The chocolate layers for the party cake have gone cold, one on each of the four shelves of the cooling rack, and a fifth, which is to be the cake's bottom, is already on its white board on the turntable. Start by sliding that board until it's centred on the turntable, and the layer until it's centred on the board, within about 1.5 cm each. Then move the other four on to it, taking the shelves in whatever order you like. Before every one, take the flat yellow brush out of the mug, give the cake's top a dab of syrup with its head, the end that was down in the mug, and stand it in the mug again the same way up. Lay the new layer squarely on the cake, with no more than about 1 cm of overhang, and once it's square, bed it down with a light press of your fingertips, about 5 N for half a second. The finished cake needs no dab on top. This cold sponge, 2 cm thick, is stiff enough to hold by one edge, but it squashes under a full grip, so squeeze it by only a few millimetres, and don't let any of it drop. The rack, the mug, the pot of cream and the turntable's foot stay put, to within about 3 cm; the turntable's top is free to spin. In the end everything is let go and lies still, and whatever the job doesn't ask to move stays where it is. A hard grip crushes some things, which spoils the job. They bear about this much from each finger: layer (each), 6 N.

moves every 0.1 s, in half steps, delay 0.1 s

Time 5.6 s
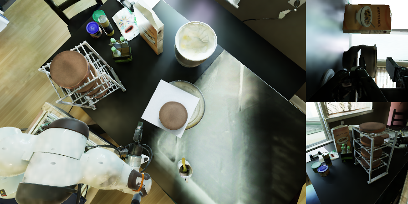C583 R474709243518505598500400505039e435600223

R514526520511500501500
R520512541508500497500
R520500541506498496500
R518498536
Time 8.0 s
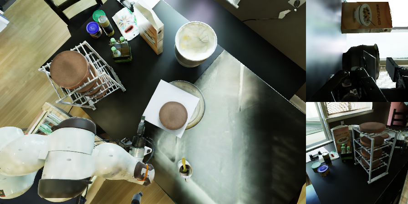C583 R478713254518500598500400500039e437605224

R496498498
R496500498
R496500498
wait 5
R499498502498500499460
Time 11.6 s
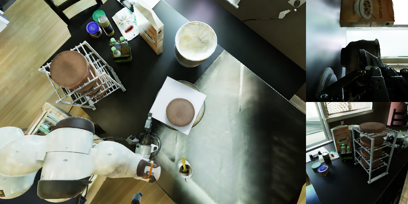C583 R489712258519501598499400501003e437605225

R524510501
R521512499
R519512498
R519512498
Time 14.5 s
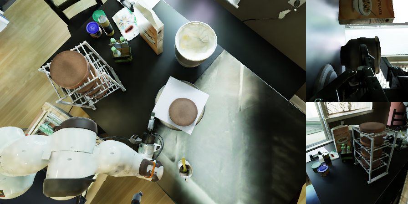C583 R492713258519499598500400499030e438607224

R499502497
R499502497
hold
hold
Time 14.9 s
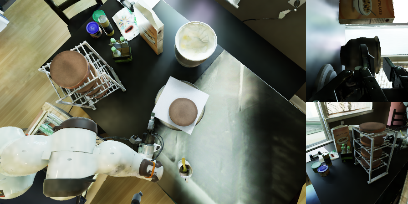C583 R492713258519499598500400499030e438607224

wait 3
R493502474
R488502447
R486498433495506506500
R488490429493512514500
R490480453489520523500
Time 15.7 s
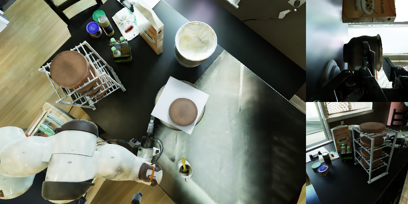C583 R491714250522503598501400502030e438605222

R491472478484524532500
R496466498482530538500
R502460510478534540500
R502456514478536540500
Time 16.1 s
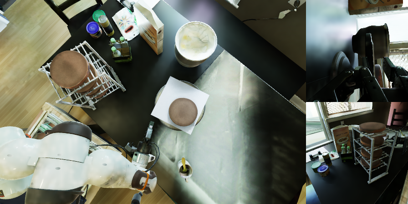C583 R490713245532515594516402510030e433596223

R500456513479536543500
R498456508480538541500
R498458504480540541500
R497458501482540540500
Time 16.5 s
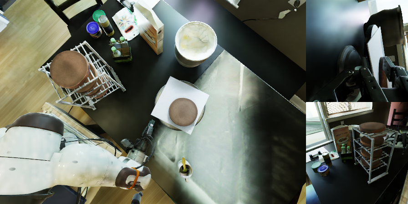C583 R491710246541534584537409519030e421581227

R497458501482540540500
R499456502483540539500
R501456503483540539500
R501456503482540538500
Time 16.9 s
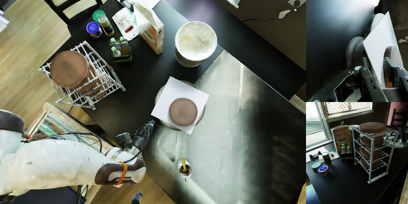C583 R491707246547552571557420521030e408570228

R502458501482540538500
R506458501482538538500
R506462501482538536500
R511464501482536538500
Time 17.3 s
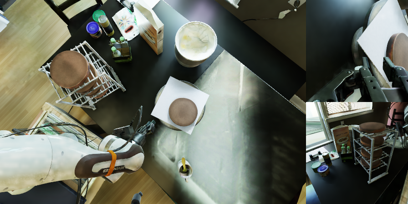C583 R490703245547569556574435518030e398563226

R520466501480534537500
R530466502479532539500
R538468501477532538500
R553474497478528536500
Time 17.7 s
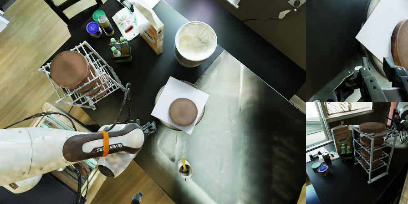C583 R492699243538583541587453513030e393561226

R550480498483522525500
R566484492481520526500
R581496480481510524507
R597504474483502525508
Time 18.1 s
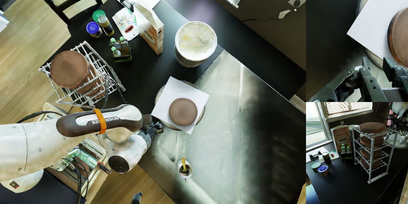C583 R498695242529591530594466511032e394562228

R609512473485496522506
R590518480489496517500
R592522480488494516500
R594524481489492519500
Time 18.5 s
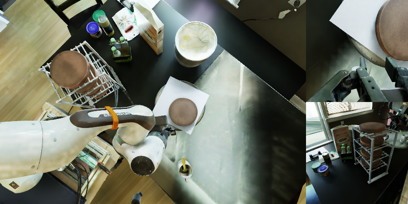C583 R510694238521594526595474516038e401567232

R604520479488490521500
R588516485489494517500
R591518482489492519508
R593520483489490519508
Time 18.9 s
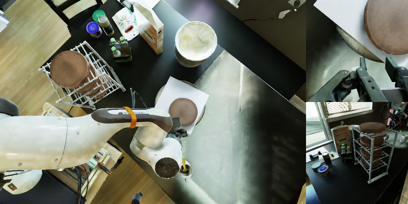C583 R521695234513596523596482523040e411575236

R603518481488488521505
R587520487489492517500
R588528488489492519500
R591538491489490519500
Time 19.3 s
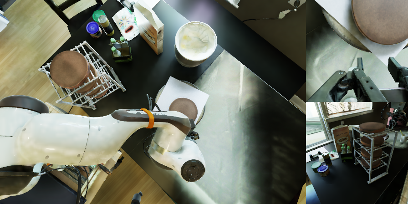C583 R532695230505598519595489529046e420584236

R592540494489490519500
R578562496490492515500
R560582500491496513500
R539596508495498511500
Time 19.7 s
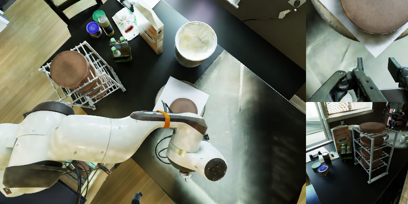C583 R542700227499599515594496534046e429595235

R524600514496500509500
R515572519498500508500
R514544518
R509520531
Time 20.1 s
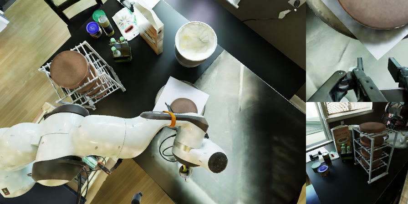C583 R543711226496599512593500536046e434603234

R503508544
R497504556
R491506564
R485504566
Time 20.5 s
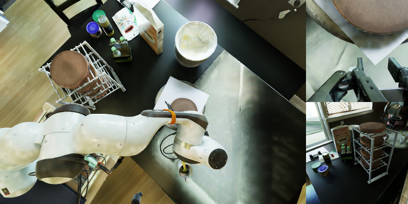C583 R543711230496599513593500536046e434605236

R483504567
R480504564
R476504562
R476502557
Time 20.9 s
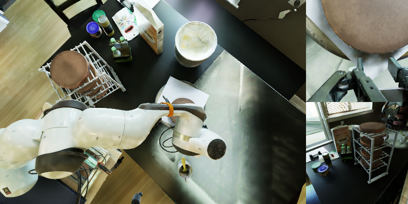C583 R542712238495599512593500536046e433604238

R476500553
R476500549
R479500539
R481500535
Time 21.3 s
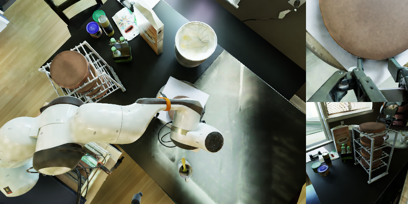C583 R541712242495599512593500536046e432603241

R481500535
R481500535
R481502540
R481502540
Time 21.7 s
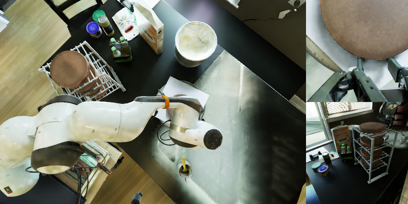C583 R540711244495599512593500536046e431603242

R483502534
R484502528
R487502522
R486502520
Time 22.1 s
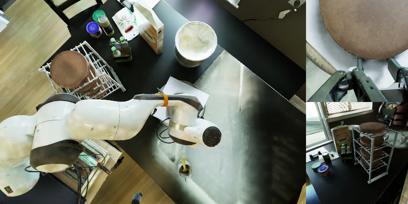C583 R539711246495599512593500536046e430602242

R488502521
R488502521
R489500517
R492500512
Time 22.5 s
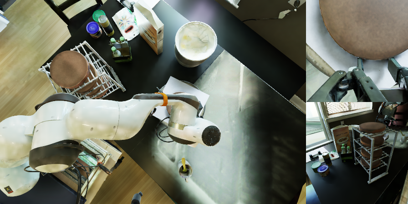C583 R538712248495599513594500535046e430602242

R496500505
hold
hold
hold
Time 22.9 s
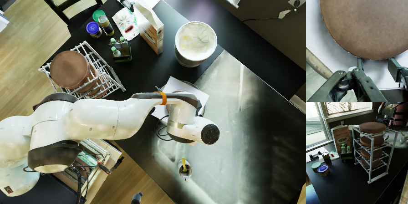C583 R537712249495599514594500534046e430601242

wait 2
R507484486
R511470472
R511438472
R510410476
R487380496497494501504
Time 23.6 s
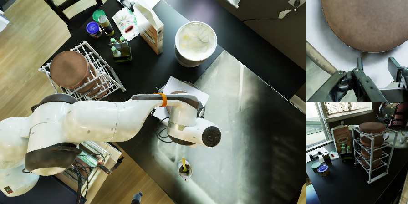C583 R539706246496599513594499534046e428598241

R464362514494488504500
R428368538488476505500
R397382556483466507500
R374400565480460508500
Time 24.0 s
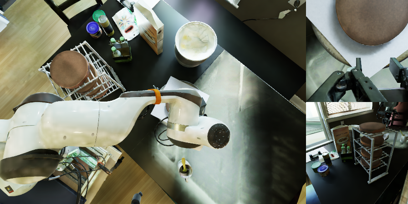C583 R535687249496600507590501543050e421588241

R365412567479458507500
R362416564479456507500
R364414556479456507500
R365412552479458507500
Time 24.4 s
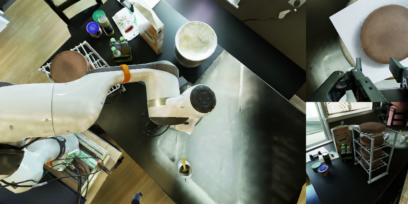C583 R517674262494600493578509562050e407576244

R366408550479458507500
R369408549479458507500
R371408550479460507500
R375408550479460507505
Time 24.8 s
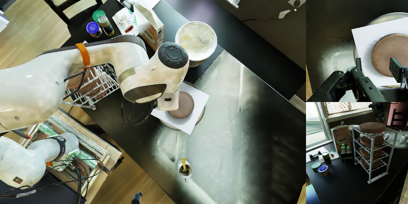C583 R498661272495598480561519577050e394567241

R377408551479460507505
R379408552479460506500
R380410555478460505500
R377414556476460504500
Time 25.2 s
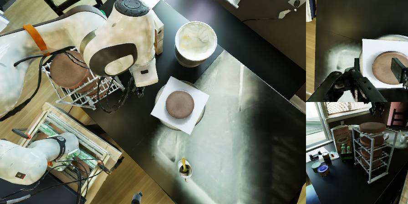C583 R481647282499595468542529586055e384561237

R375418555473460505500
R374426557471460504500
R374432557469462500500
R374438557465464499500
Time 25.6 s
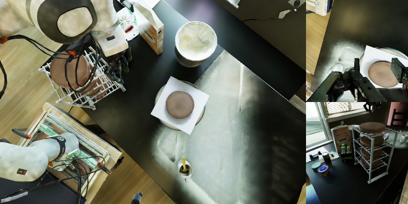C583 R461636292507590457521541589055e377559234

R375444559464466496500
R374450561461466494500
R375456564459468493500
R373464565458470491500
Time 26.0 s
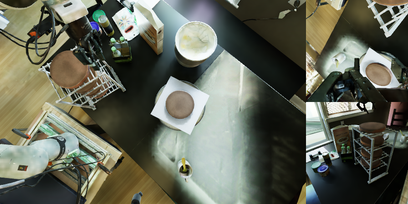C583 R440629301521581445505556583055e372558236

R375472568454472489500
R375484573452472488500
R376490575452474485500
R375496579450476484500
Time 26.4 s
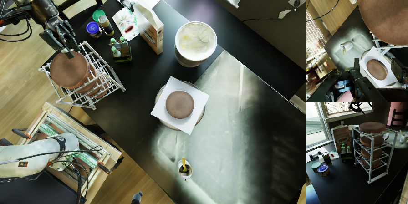C583 R419626310537566435495571570055e365561243

R374496581450476484500
R379504579452476485500
R385512580451474487500
R404532573449472491500
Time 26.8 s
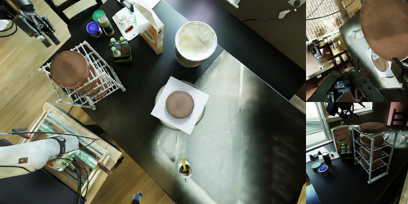C583 R399626320554547430494585553055e357568255

R420548568450472493500
R452574557453474497500
R477594547453474500500
R498594532459478502500
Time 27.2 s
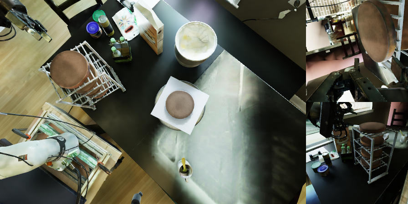C583 R388636327568530433491594533055e350576265

R510592525465480503500
R516580512471484506500
R520566501475486506500
R520548490479490506500
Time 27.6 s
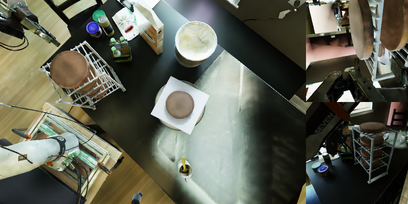C583 R389648330575520437489598519055e347581270

R521536484484492506500
R520526481486494506500
R519520480488496507500
R515512483490498506500
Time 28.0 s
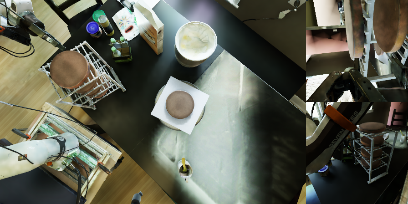C583 R391653328578517440489598513055e347582270

R512504488492500507500
R508502493495500506500
R506500496495502506500
R506502496495502506500
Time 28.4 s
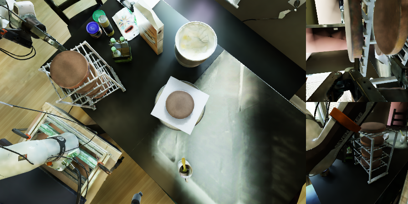C583 R392653326579516440489599513055e347581269

R508502497495502506500
R508504497495502506500
R505504498
R504502497
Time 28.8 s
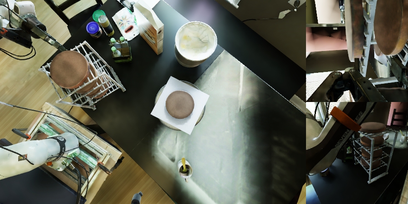C583 R393653326578517440487599510055e348581269

hold
hold
hold
R496502498
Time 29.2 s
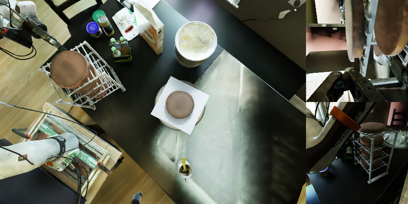C583 R393653326578517440486599510055e348581269

R496502498
hold
hold
hold
hold
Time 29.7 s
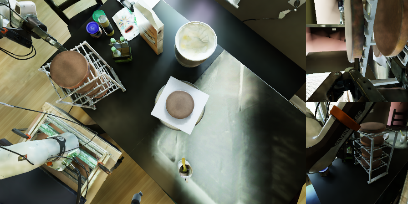C583 R393654326577517439486598510055e348580269

R506498492
R513498482
R518498473
R521500466
R523500462
R524500460
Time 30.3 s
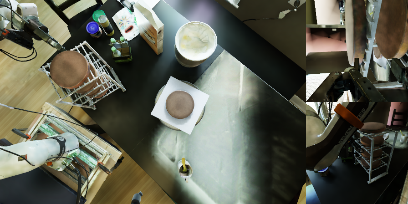C583 R395653323577517439485599509055e349578267

R525502459
R525502459
R526502457
R526500457
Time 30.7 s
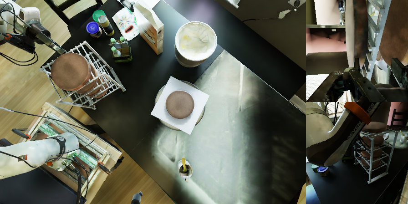C583 R398654318577517439485598509055e350575264

R526500460
R526500460504498495500
R528500460504498495500
R528498460504498495500
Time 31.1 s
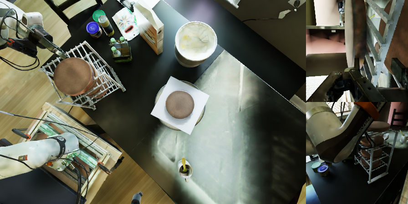C583 R401654312577518438484598509055e352572261

R522498473504498495500
R517496484504498495500
R512496493504498495500
R512496499503496495500
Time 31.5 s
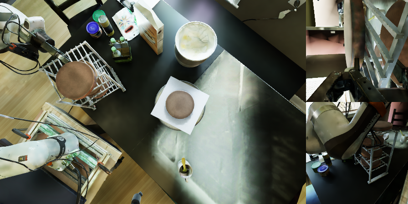C583 R402654309576518438484598510055e353570259

R503496512503498495500
R495496524
R480496546
R467496568
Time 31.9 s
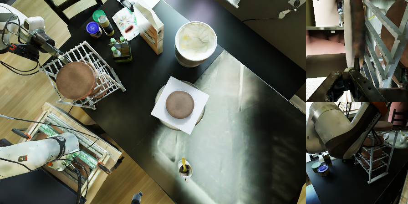C583 R403654309577519439485598511055e353570259

R447496594
R436498609
R432510607493502496500
R433524601491506496500
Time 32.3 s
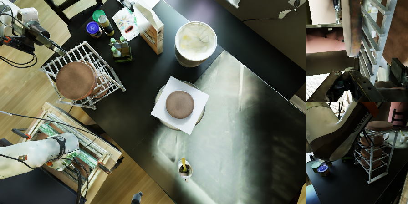C583 R397653321578521442484598515055e350575264

R450556567490510497500
R464582538490516497500
R477592515489518499500
R485588504492518498500
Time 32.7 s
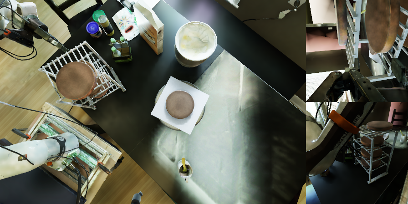C583 R392661328577520440485598513055e347583272

R492574498495516497500
R494562495497512496500
R495550493499510497500
R495544493498508499500
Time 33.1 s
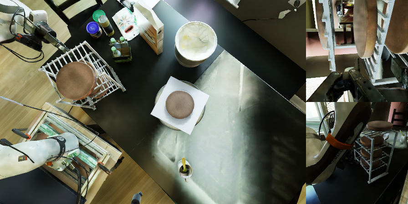C583 R392670327575518436487598511055e347589276

R495540496
R497538496
R497530496
R495524497
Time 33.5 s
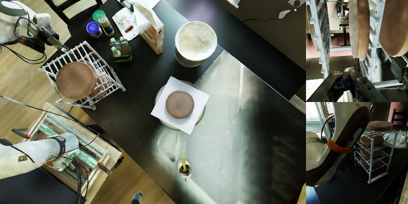C583 R393673326574517435487598511055e347591277

R494520499
R492518498
R492518498
R493516501
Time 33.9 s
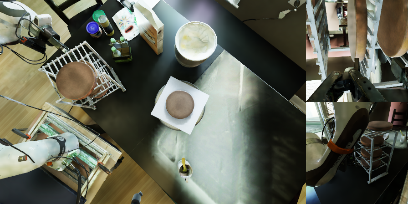C583 R393674325574517435487598511055e347592278

R496512503
R497506505
R497502505
R496498503
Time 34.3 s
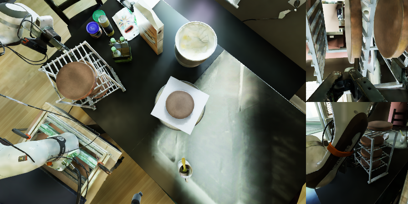C583 R392676326573517434487598511055e347593279

R497496501
R498496499
R499496497
R497496496
